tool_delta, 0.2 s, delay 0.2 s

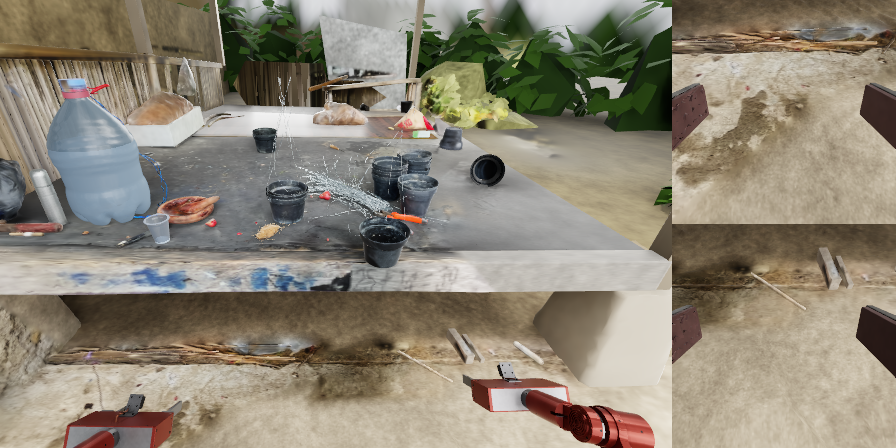R 384 710 502, -4 68 73, 100 1 4, 94. L -409 753 450, -2 66 75, 100 2 1, 94. Base. Head 0 28. Camera 557, 1 49 87, 100 -2 0

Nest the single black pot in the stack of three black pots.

R520500481500500500499 L521500481
